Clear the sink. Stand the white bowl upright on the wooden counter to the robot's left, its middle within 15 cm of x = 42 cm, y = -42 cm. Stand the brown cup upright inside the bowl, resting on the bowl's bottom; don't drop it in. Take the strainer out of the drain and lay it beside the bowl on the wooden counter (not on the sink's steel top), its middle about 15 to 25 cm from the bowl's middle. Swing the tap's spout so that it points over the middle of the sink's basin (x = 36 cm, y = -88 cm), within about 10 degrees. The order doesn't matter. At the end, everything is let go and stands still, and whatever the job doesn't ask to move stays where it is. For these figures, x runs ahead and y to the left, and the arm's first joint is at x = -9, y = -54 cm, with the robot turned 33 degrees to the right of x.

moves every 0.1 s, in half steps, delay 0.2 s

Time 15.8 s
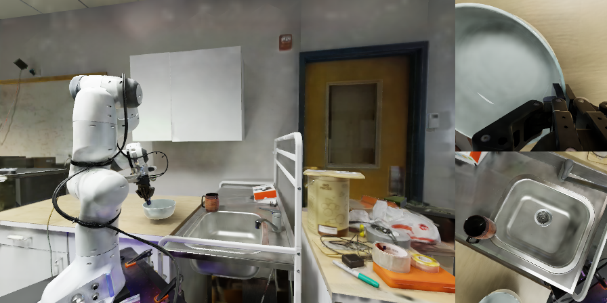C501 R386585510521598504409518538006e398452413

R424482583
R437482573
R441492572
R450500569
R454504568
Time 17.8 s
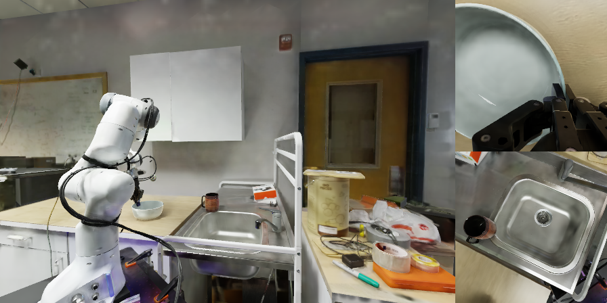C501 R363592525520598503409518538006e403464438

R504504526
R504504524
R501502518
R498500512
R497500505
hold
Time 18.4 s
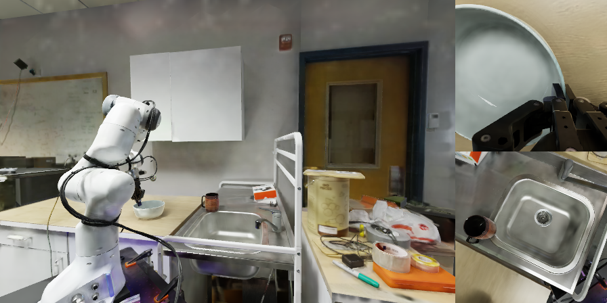C501 R364593528522598502410519538006e404466440

hold
hold
hold
R498500500500498502529
R498500500500498502529
R498500500500498502528
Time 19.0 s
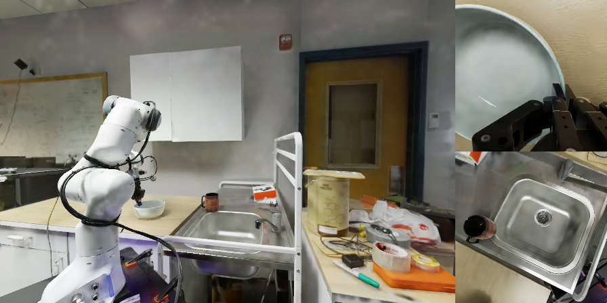C501 R364593528522598502410519538006e404466441

R500496502502498502518
R500492502502498500510
R500492502
R500492502
R502494500
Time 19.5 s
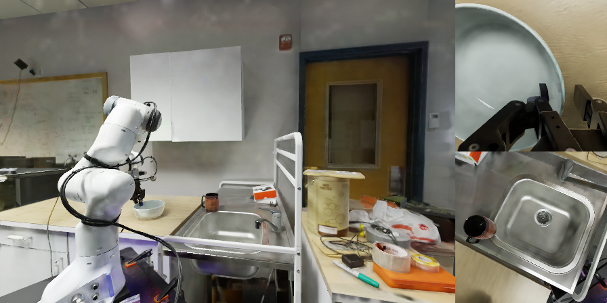C501 R364594528521598502410519538034e404467441

R502494500
R504494497
R504494497
R504496497
R504498497
R499478494
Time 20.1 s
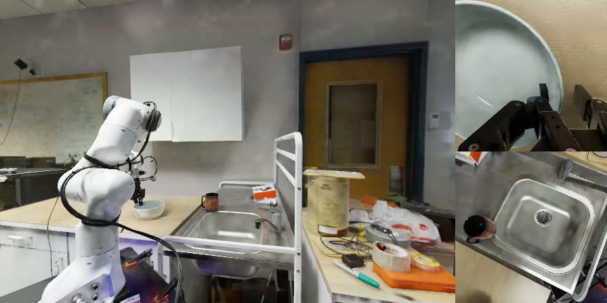C501 R363593529521598502409519537034e404467441

R493460493
R499424492500506500500
R509396491500514500500
R543408489498526500500
R573434490500534500500
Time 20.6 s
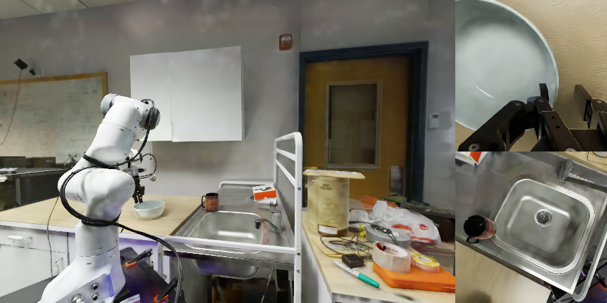C501 R362588530521598505409518538034e403465438

R581464489498536502500
R591488487498540502500
R595500485498544502500
R583502485498542502500
R583500487500542502500
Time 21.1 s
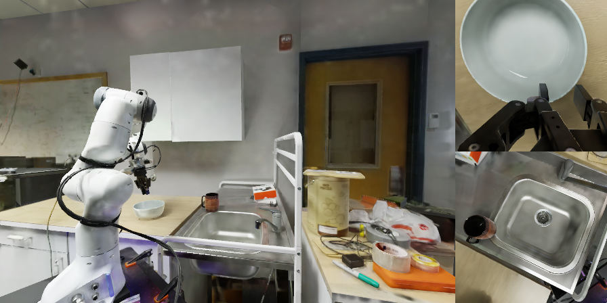C501 R375576532523597504417517553034e403459430

R583496489503544504500
R577496488503542504500
R579494489505544503500
R582496491504546501500
R574498492505542503500
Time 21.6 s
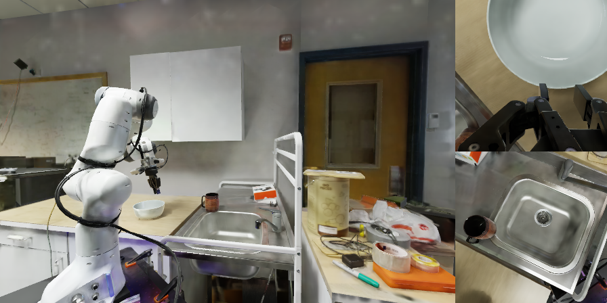C501 R392575533524597501431516571034e406459428

R578498494505544503500
R580498495505544503500
R574498496505542503500
R575498500505542503500
R577498502505544503500
